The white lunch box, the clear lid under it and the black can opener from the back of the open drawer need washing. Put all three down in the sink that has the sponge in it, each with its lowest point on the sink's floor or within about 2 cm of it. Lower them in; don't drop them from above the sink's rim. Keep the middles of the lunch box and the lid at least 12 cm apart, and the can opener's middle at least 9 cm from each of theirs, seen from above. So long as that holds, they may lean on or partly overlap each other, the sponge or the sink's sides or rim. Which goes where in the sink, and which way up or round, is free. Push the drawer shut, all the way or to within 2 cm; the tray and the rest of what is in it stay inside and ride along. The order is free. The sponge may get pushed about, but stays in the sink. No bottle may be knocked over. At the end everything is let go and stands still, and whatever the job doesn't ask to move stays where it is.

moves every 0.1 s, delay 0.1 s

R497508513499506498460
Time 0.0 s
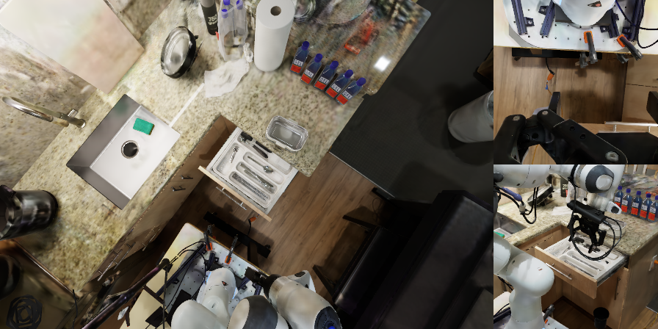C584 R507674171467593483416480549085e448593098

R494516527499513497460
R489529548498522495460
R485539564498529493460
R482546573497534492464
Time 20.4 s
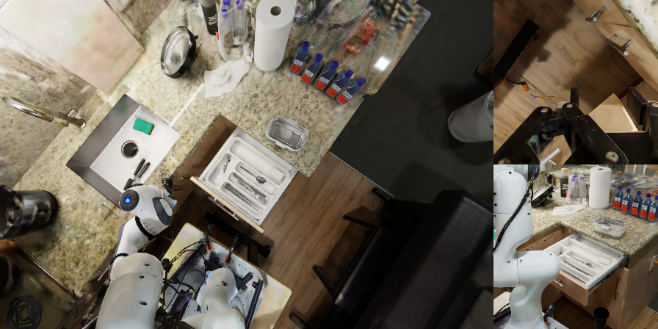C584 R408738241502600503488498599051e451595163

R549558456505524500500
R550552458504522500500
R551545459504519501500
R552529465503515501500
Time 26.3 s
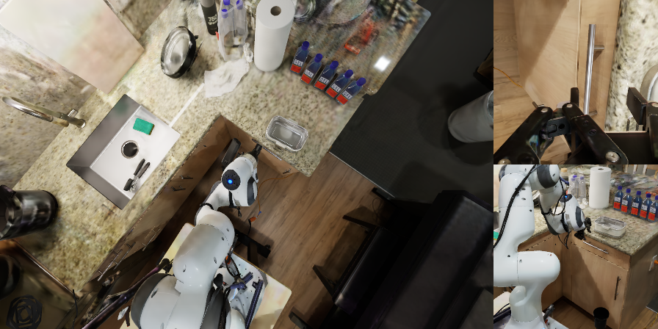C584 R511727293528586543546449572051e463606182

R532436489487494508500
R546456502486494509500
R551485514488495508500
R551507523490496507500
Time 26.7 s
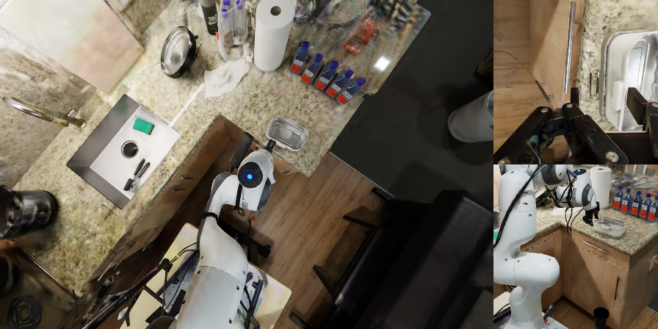C584 R522703289521591534546460579051e472597168

R536528525492497506500
R522541524494497505500
R509543521495498504500
R501539517496498504500
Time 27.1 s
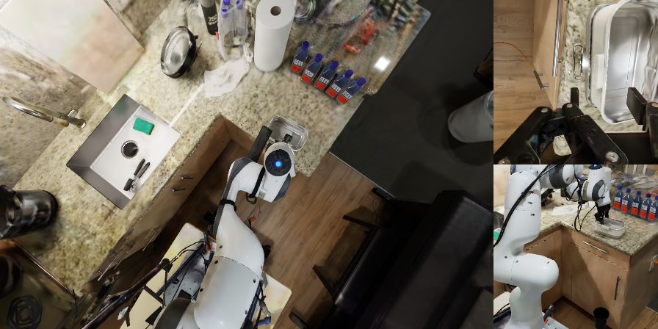C584 R535704293518594529545466582051e477601173

R498528513498499503500
R497519510498499503500
R498513507499499503500
R498511506499499503500
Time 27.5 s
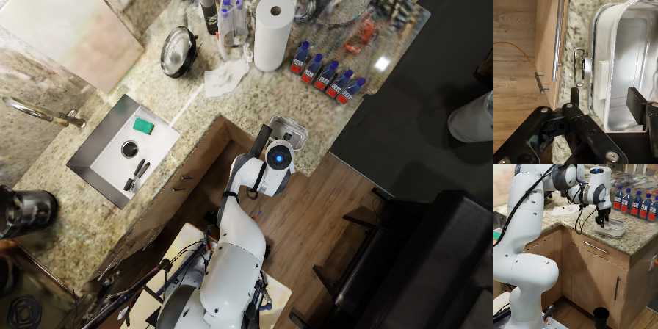C584 R535710295517595528545467583051e478604178

R497512505499499503500
R497513505499499503500
R497512504
R499509503
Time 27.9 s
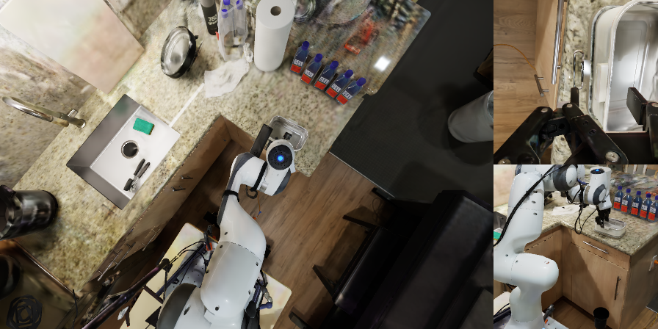C584 R535711295515595528545468583051e478605178

R499505502
hold
hold
R499498499
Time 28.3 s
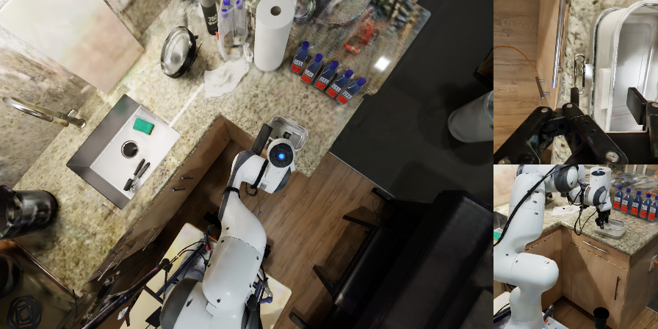C584 R535713296514595527545469584051e479607180

R499498499
R499499498
R499499498
R500499498
R500499498
R500499498
R500499498
R503510502
R506520507
R507527509
R508530512
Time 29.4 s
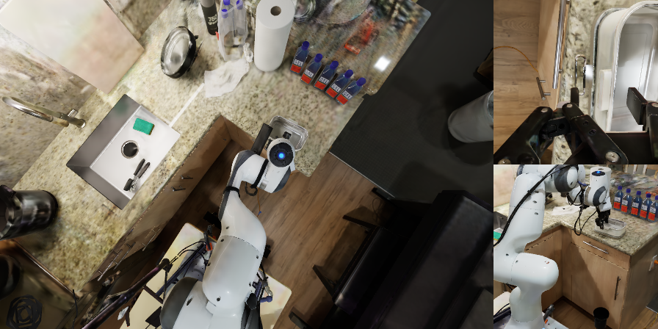C584 R535715296514595527545470584051e479607181

R509525513
R510519514
R509512513503500498460
R509506512503500498460
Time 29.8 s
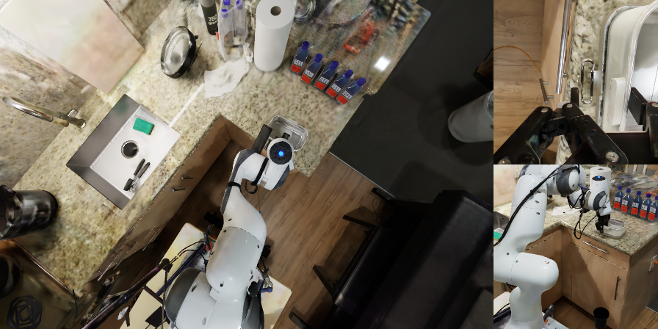C584 R535721297513596525545472585050e480610184

R508504510503500499460
R507503509502500499462
R506505507502500499472
R505506506502500499481
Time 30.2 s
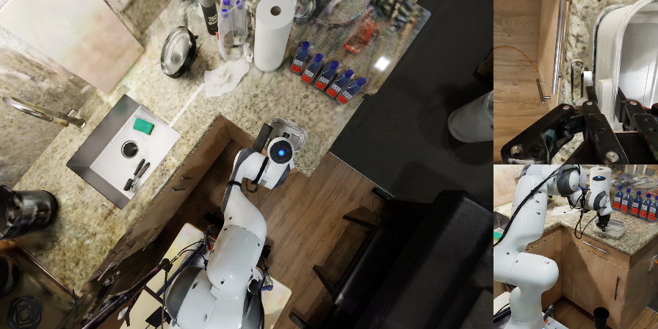C584 R536721298514596526545471584019e480611185

R505506505502500499481
R504506505501500499481
R503506503
R501506502
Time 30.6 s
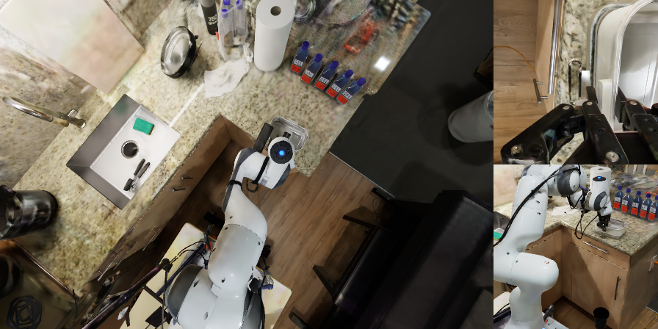C584 R537721300515595527545469584019e480612185

R500506500
R499506499
R498496498
R498486498
